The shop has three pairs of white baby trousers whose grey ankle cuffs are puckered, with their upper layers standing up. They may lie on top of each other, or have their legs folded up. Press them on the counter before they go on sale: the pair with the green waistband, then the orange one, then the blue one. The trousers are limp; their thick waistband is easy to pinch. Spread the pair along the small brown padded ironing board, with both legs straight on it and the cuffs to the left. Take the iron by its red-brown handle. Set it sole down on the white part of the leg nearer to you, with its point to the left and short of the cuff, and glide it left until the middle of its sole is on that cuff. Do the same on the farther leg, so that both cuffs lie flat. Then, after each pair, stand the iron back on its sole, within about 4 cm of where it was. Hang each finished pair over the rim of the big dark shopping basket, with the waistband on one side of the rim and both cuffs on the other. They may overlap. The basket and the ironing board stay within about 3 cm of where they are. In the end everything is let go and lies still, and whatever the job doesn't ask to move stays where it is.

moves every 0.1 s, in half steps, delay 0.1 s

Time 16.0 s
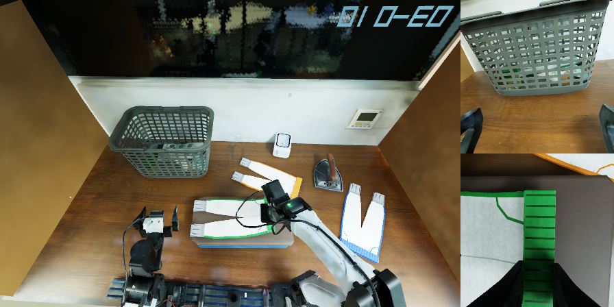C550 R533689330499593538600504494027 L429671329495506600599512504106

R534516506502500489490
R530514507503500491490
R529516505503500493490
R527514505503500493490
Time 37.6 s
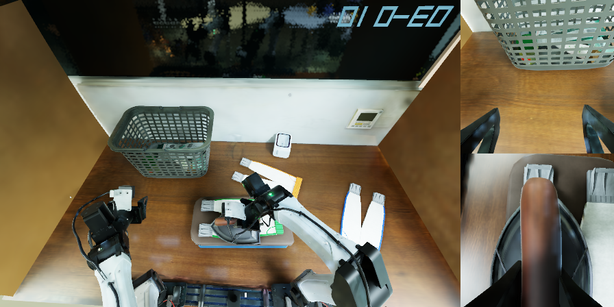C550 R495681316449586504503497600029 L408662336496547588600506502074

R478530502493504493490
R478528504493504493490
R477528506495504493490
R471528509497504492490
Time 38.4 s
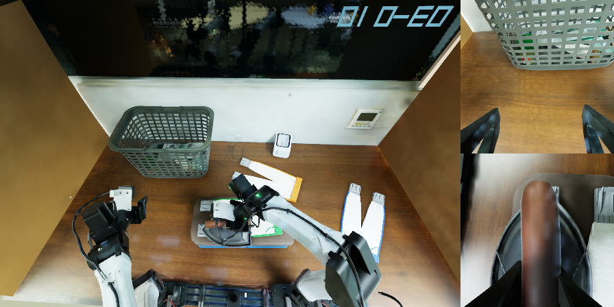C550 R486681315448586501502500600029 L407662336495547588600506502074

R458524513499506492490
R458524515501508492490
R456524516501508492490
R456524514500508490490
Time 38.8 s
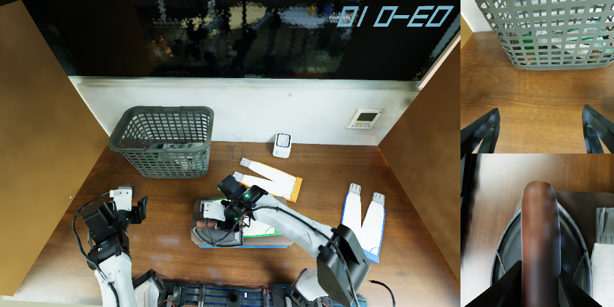C550 R477681315448586500502501600029 L407662336495547588600506502074

R456522516500508490490
R456522518503508491490
R456522518505508491490
R459522519505508491490
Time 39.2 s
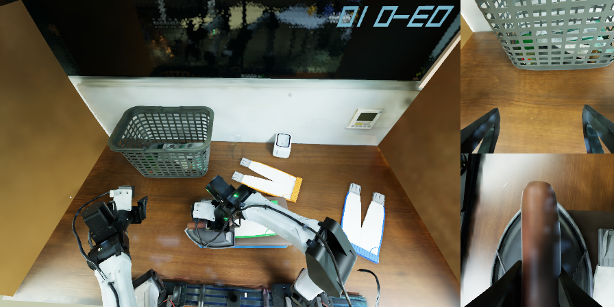C550 R470681314448586498501503600029 L407662336495547588600506502074

R459522519505508491490
R467516520505508491490
R475512521507508491490
R496482525507508491490
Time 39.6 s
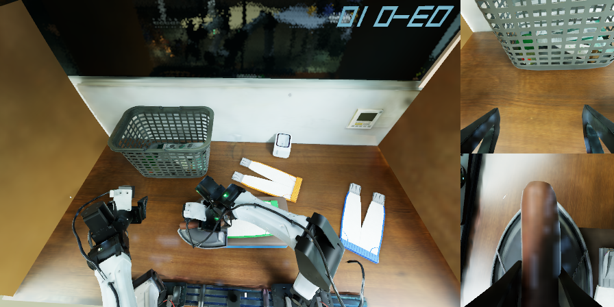C550 R463681314449586498501503600029 L407662336495547588600506502074

R511450529507508493490
R525420538510508496490
R527400548514506500490
R543424562514506502490
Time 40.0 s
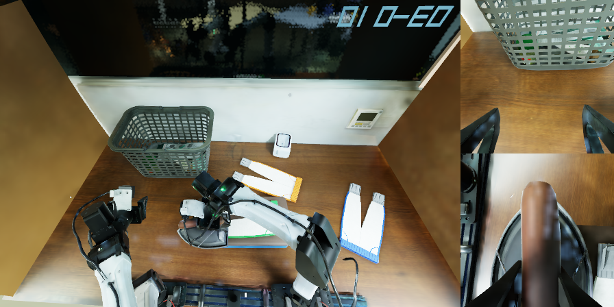C550 R465673314453588495502507600029 L407662336495547588600506502074

R557458571514506502490
R573496571514504500490
R584510563511502496490
R585512556511498496490
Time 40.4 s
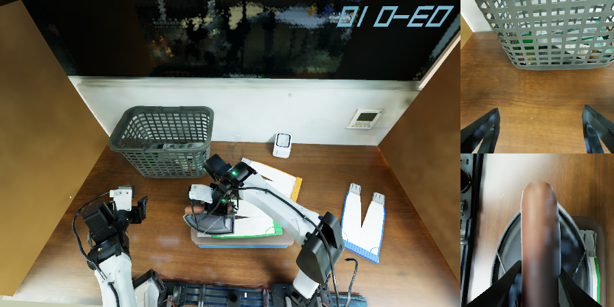C550 R472665323451587499505505600029 L407662336495547588600506502074

R585514548510496496490
R586518540506496497490
R586522538504494497490
R583526536504494497490
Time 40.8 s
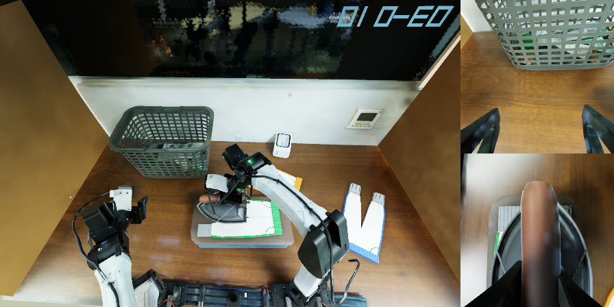C550 R484665333450587502507502600029 L407662336495547588600506502074

R578532531501494496490
R558532518499494496490
R544544509497494496490
R535552504495494497490
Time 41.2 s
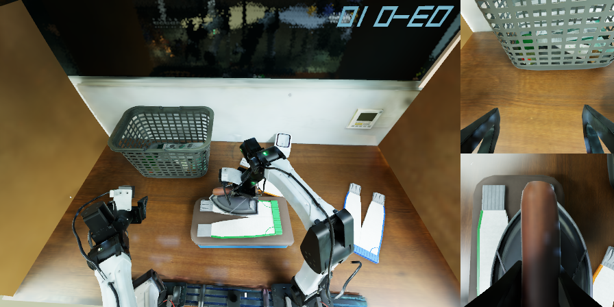C550 R495665340450587505507498600029 L407662336495547588600506502074

R533560500493494497490
R534562498491496495490
R532560498491498493490
R528556497491498493490
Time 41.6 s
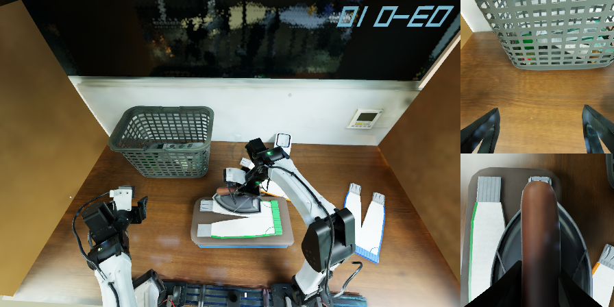C550 R498668341449586505505497600029 L407662336495547588600506502074

R526556498491498495490
R526560496489500496490
R526562496489500494490
R525562494489500494490
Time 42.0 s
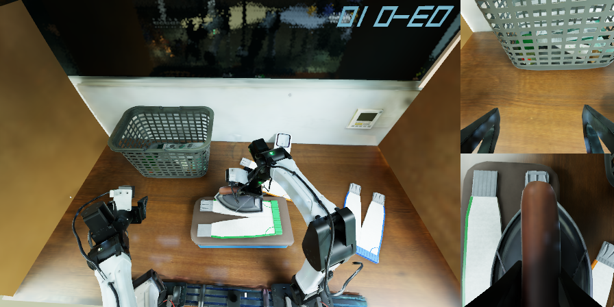C550 R500669342449586506504496600029 L407662336495547588600506502074

R521556492489500494490
R519552491489500494490
R516550489487500494490
R516550489487500494490
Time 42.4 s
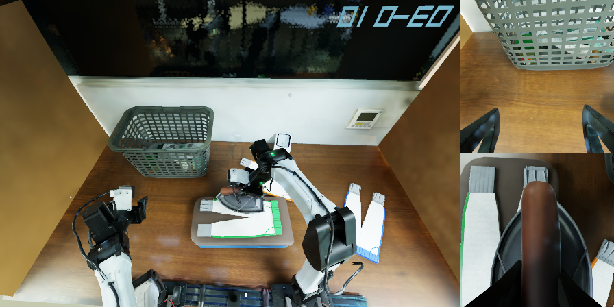C550 R501670343449586506504495600029 L407662336495547588600506502074

R516550489487500494490
R516550489487500494490
R514544489489500494490
R509530492493500495490
R506512497
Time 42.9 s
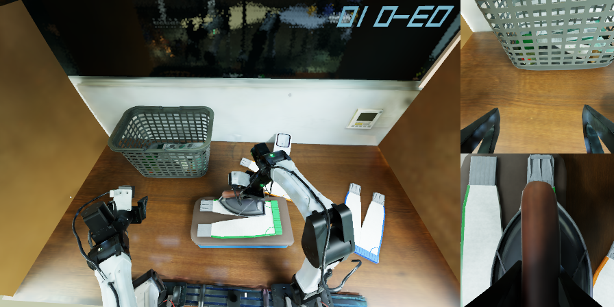C550 R503676342450587502504500600029 L407662336495547588600506502074

hold
hold
hold
hold
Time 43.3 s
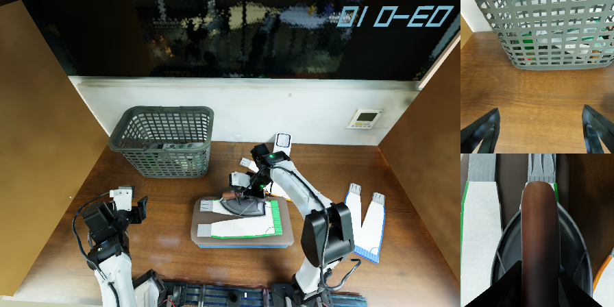C550 R503677342451587501504501600029 L407662336495547588600506502074

hold
R500508498
R500516498
R499532496498502500490
R501542494
R499538492
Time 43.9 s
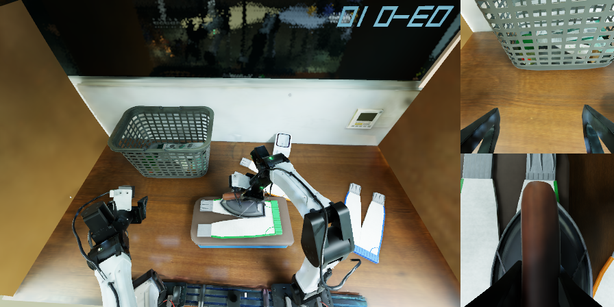C550 R503680342450587502504500600029 L407662336495547588600506502074

R498532490497504496490
R494530489497504492490
R486530490497502492490
R476530490494502491490
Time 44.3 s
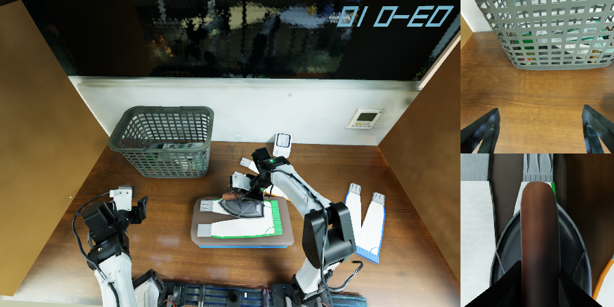C550 R502681342448585504506499600029 L407662336495547588600506502074

R466530490496500490490
R461530488494498491490
R462530490494498491490
R464528492494500489490
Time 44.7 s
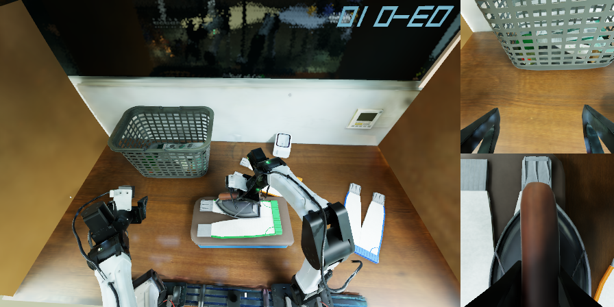C550 R498681342447585505506498600029 L407662336495547588600506502074

R464528494494500489490
R467528498494500489490
R467526500494500491490
R466526502496500490490
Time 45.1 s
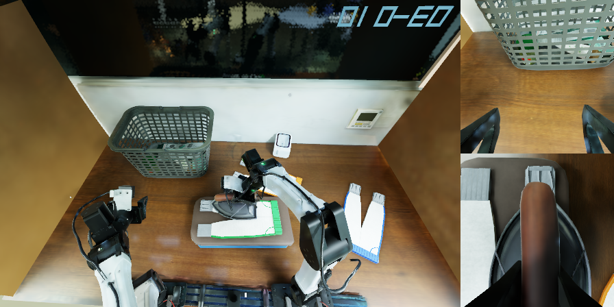C550 R494681341447585504506499600029 L407662336495547588600506502074

R464526502496500490490
R456524502494500491490
R450524503494500491490
R443524502496500490490
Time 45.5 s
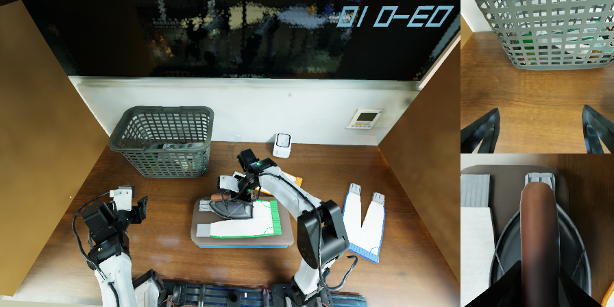C550 R491681342447585504506499600029 L407662336495547588600506502074

R439522500496500490490
R435522499496500490490
R435522501497502492490
R437520501497502492490
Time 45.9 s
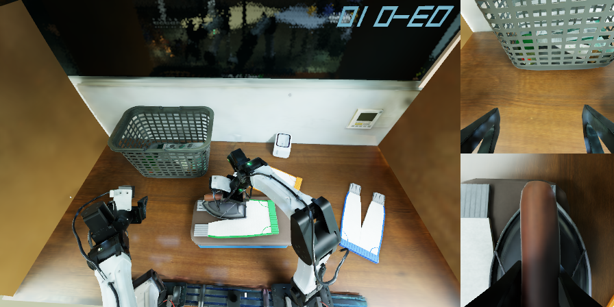C550 R483681342448586503505499600029 L407662336495547588600506502074

R439520500497502492490
R438518503497502492490
R435518501497502492490
R437518501499502492490
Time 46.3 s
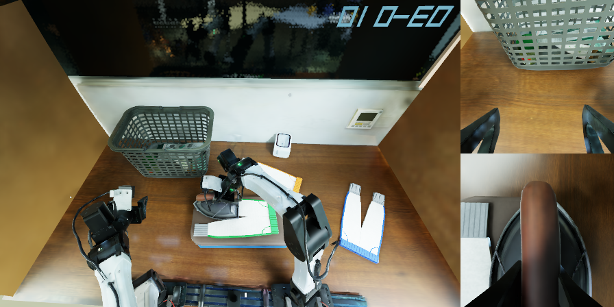C550 R475681342448586503505500600029 L407662336495547588600506502074

R437518501499504492490
R441516500499504492490
R443516500499504492490
R453506500499504492490
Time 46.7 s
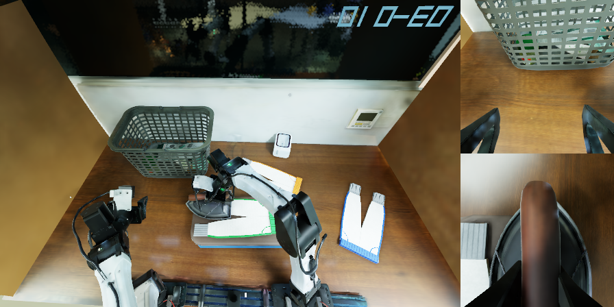C550 R467681342449586502505500600029 L407662336495547588600506502074

R464498500499504492490
R480470503501502494490
R491442506503502493490
R493428507506502497490
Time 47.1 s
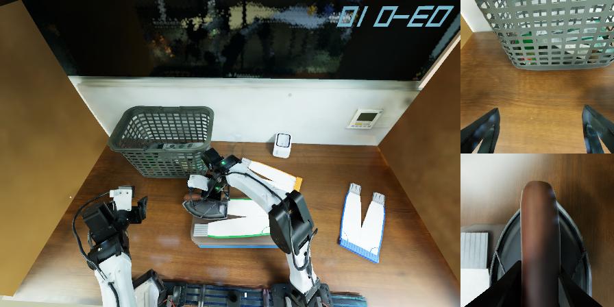C550 R465680342452587499505504600029 L407662336495547588600506502074

R507412519511502502490
R518398533518500509490
R526396534518500509490
R547404538516504507490
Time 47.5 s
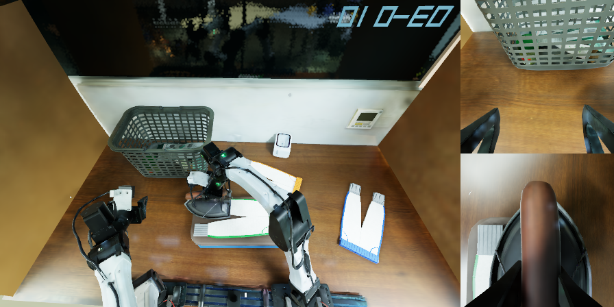C550 R468673341455589496505507600029 L407662336495547588600506502074

R560410540517506507490
R553418536517506507490
R558430533517512507490
R564436530518520509490
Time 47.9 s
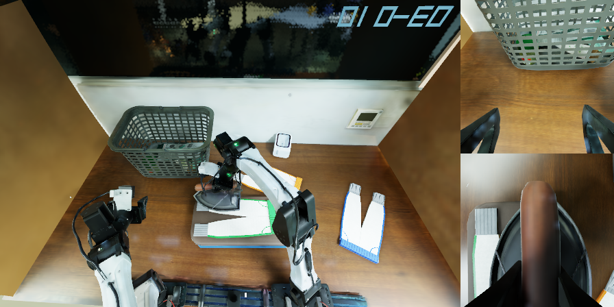C550 R478668346456590497510508599029 L407662336495547588600506502074

R574440528518526509490
R563442513516522507490
R568444508513526504490
R571450510513530504490
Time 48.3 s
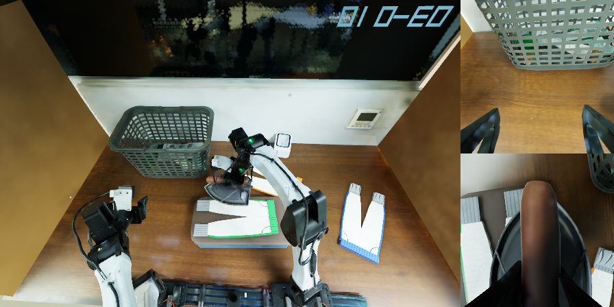C550 R489667353455589505521505598029 L407662336495547588600506502074

R554452505513524504490
R565454511513528504490 L502500500
R572456516513532502490 L504500499
R559456510513526502490 L504500499
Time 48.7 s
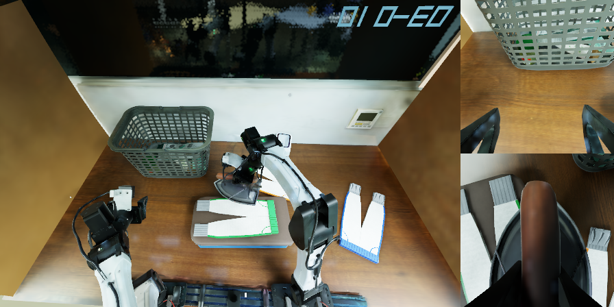C550 R498667355455589511533505594029 L407662336495547588600506502074

R567458513513528502490 L521500504496500501500
R572458516514530502490 L538500508492500499500
R557458512513526502490 L532498507494498499500
R566458515512528500490 L534488510494492499500
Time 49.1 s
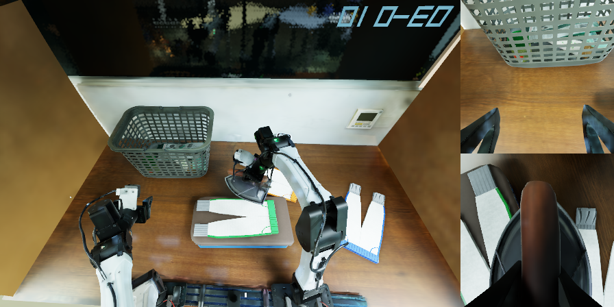C550 R509667359457589516546505589029 L412664336498550586600506498074

R570460516514532500490 L549488512491492497500
R557458510514526500490 L538488510493490497500
R565458513514528500490 L534488510493486497500
R572460518514532500490 L543490513489486498500
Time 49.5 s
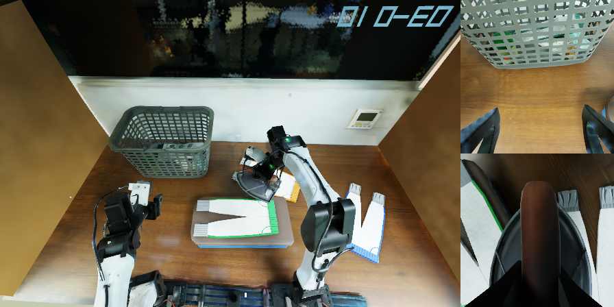C550 R519668363460589522557505582029 L422662338501554584600506495074

R557460512512526500490 L535490512494488499500
R566460515512530498490 L533490513494484499500
R572460518514532498490 L541492513490484500500
R557460514514526498490 L535486512494486499500
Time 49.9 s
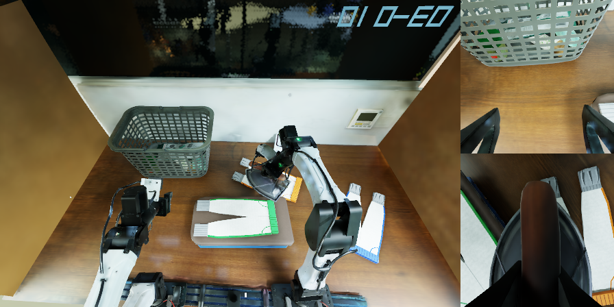C550 R529668366463589527567505574029 L431662340501559581600506494074

R566462517513528496490 L534490510493484497500
R574464520511532496490 L542498507491486497500
R558462516511526496490 L536490508497488496500
R569466521513530494490 L539496501497488496500
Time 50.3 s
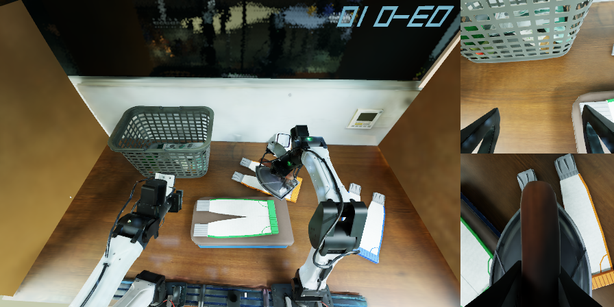C550 R540669369467589532576505564029 L440663342501564576600505495074

R573468526513532494490 L547502492494488499500
R561468524511528496490 L540502495496490499500
R572472526509530494490 L540502495497486496500
R578476529509534492490 L547504490495486497500
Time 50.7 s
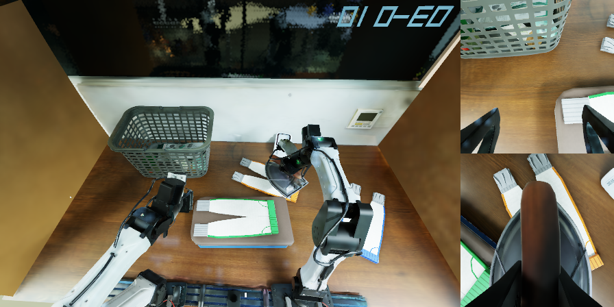C550 R549668371472588537584505554029 L449664341500568573600505495074

R564476530509528492490 L539502493497490496500
R574478538509532492490 L542502495497488496500
R583478545508534490490 L549502491497488496500
R570474543511530492490 L544502494498490498500
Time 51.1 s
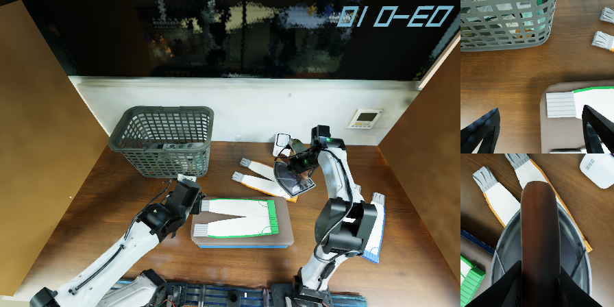C550 R559670373476589539590506542028 L458666339500571570600505495074

R581468547512532490490 L543504492497488496500
R590462549514534487490 L551504491497490496500
R598464552514538489490 L567508488495492497500
R583464545512532488490 L547506492497490496500
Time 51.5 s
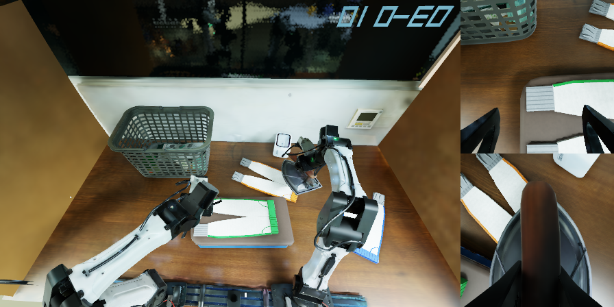C550 R569672377481589541595507530028 L468668337500575567600504495074

R584476542510532486490 L548506494497490496500
R586484542510530486490 L555506490495490497500
R593492545512532488490 L569510488493492497500
R582484541512528486490 L551508491495492497500
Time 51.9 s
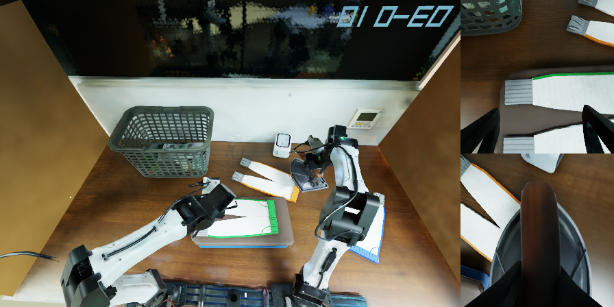C550 R580676381487590542598507517028 L478670335500578563600504496074

R586482538512528486490 L552508493497490496500
R590480539512530486490 L557508490497492496500
R597482546514532485490 L573512487493492497500
R584474542513528483490 L551512489496492499500
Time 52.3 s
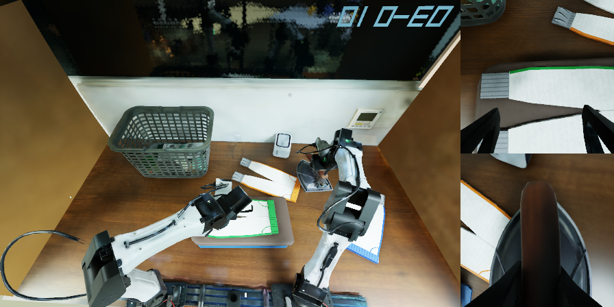C550 R591683384491590543600507505028 L490672332499581558600503496074

R590476537511528484490 L555510490495492497500
R594478537511530484490 L558512486493494497500
R597480542513532483490 L571514486493496497500
R588474538511528482490 L556516486493496497500
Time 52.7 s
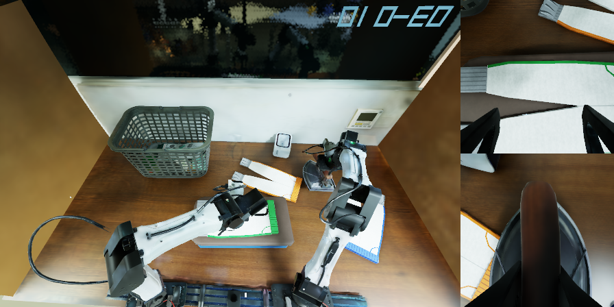C550 R600688387495590543600507496028 L498674331499583556600503498074

R583470534511526482490 L548514486493496497500
R575462532511524482490 L542512487493496497500
R568458531513522482490 L542512487493496497500
R562454532513520480490 L534514488494496499500
